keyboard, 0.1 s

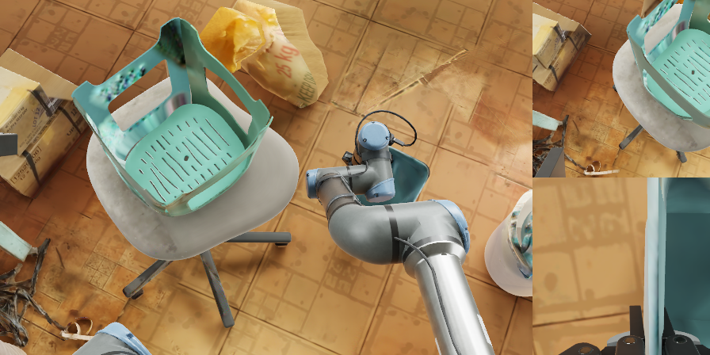R 278 1810 732, 3 100 7, 86 1 -51, 8. L -395 823 384, 2 89 46, 100 1 -6, 88. Camera 2052, 0 93 37, 100 0 0

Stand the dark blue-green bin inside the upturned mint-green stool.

R> d5 r10 s3 x8
